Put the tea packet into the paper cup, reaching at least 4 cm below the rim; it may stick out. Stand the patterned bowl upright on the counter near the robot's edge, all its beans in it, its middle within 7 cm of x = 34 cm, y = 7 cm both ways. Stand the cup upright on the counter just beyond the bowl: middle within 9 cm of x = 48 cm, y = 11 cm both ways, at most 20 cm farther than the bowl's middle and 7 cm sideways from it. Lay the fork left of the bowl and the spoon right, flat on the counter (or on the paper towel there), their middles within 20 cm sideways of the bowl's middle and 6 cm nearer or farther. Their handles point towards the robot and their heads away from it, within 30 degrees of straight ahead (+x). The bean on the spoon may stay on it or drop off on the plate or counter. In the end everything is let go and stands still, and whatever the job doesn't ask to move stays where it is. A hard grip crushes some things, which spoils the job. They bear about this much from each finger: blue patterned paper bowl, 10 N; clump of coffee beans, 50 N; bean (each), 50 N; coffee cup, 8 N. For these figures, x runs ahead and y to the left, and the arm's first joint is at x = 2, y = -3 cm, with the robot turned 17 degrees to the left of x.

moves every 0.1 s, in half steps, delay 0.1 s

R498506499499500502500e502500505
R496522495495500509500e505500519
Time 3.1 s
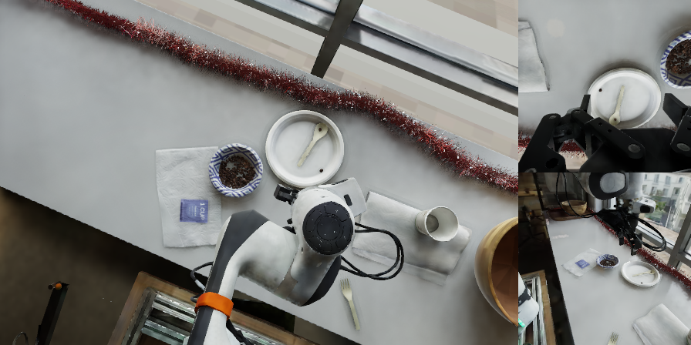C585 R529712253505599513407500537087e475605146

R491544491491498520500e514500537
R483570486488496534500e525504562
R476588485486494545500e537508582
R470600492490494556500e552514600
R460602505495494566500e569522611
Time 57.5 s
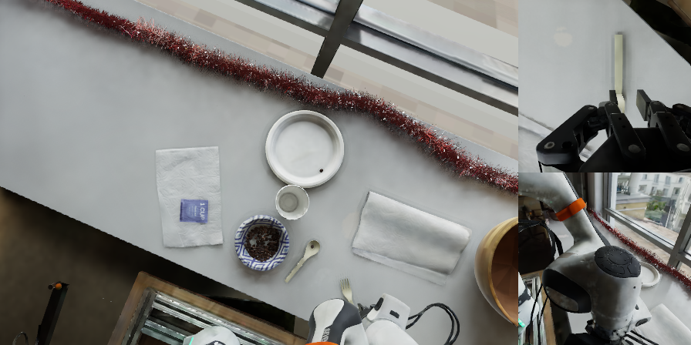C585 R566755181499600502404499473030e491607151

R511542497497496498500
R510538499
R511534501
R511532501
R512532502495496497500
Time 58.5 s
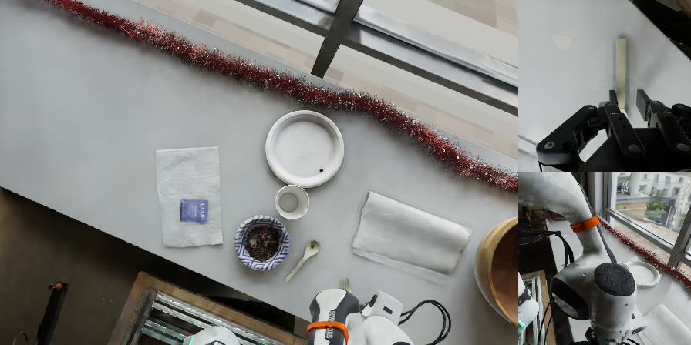C585 R566763180499600501404499472030e496609160

R514512503
R514512503
R512510502
R511508501
R506504501
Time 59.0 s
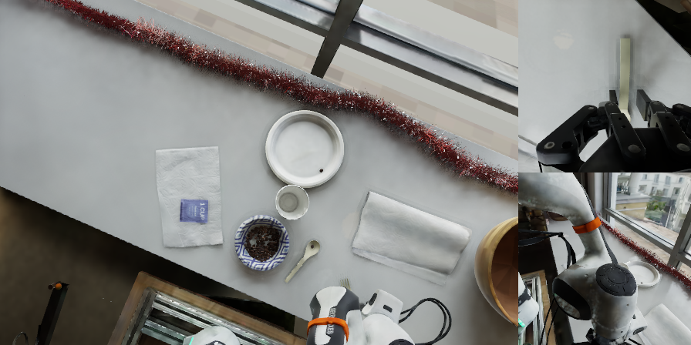C585 R567764181500600500404500471030e497609161

R504502500
hold
hold
hold
R497498501
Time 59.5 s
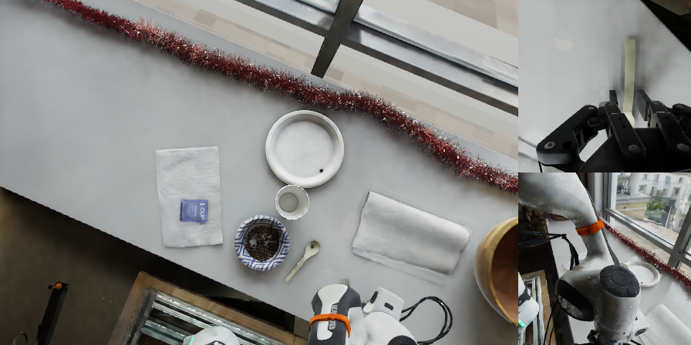C585 R568765181500600499404500471030e498610163

R497498501
R497498501
R497498501
R497498501
R497498501
R497498501
R497498501
R497498501
R497498501
R497498501
R498498499
R498496499502500501470
R498496499502500501470
R498498499502500501473
R497498498500500500483
R496500500500500500490
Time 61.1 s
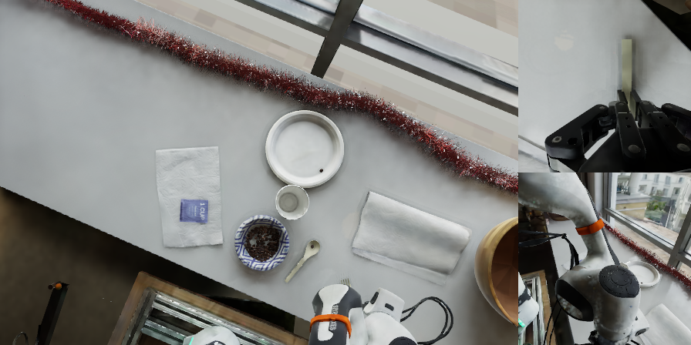C585 R568764181500600500404500471010e498610163

R496500500500500500490
R496500500500500500490
hold
hold
hold
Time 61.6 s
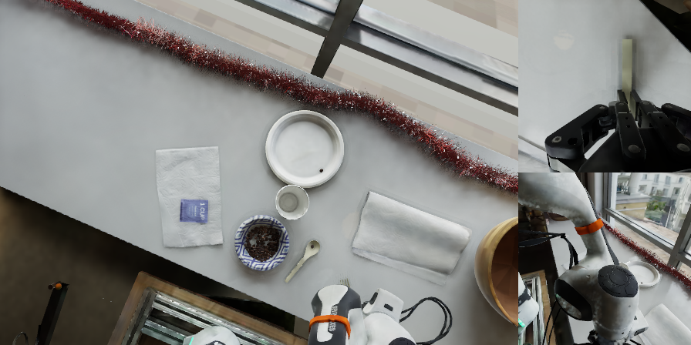C585 R567764181500600500404500471010e497610161

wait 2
R500466500
R496432503
R483424509500506500490
R467428518503512504490
R440450533503518504490
R422470541501520503490
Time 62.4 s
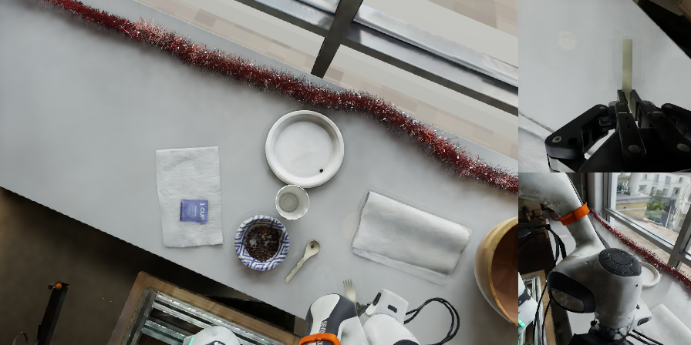C585 R567755183501600500404501471010e492607153

R411484549500522504490
R426492539498518503490
R427492537498520503490
R426492539496522503490
R418490544496524503490
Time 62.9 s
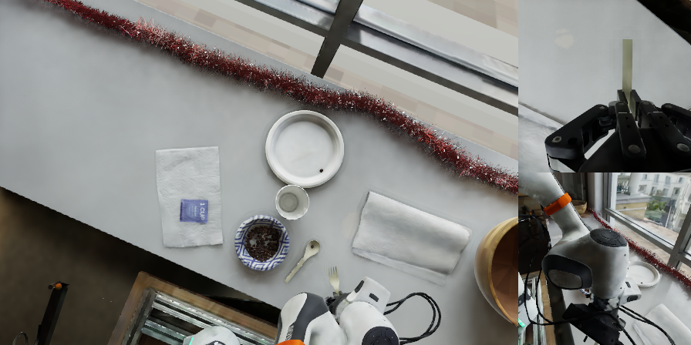C585 R554752191501600501402501481010e484605146

R432492536496520503490
R430492535496520503490
R427492537496522503490
R418492544496524503490
R429492536498520503490
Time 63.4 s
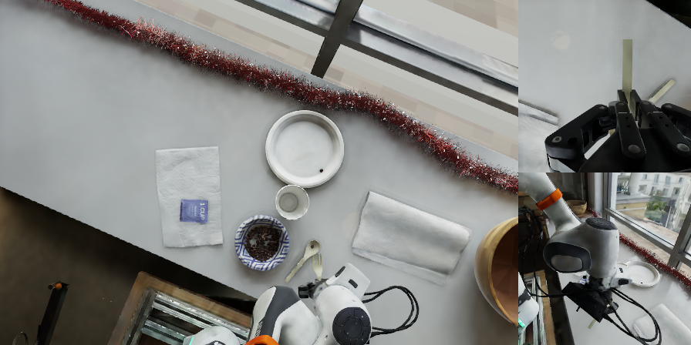C585 R542751200501600501400502493010e479605143

R428492540497520505490
R424492542497522505490
R414492548497524505490
R425494541497520505490
R422494541497522505490
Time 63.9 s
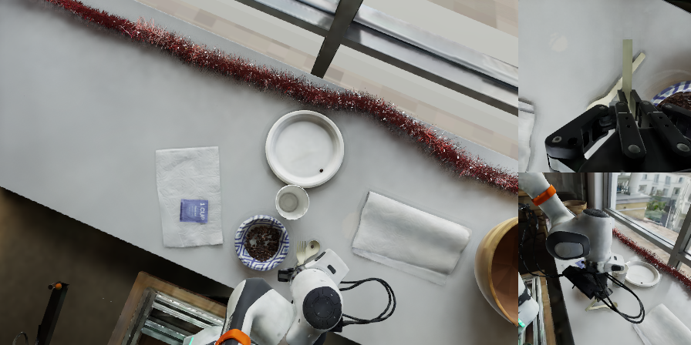C585 R529750208502600501400502503010e475605142

R421492543497524505490
R414492548497526505490
R425494541497522505490
R422494541497522505490
R419494542497522505490
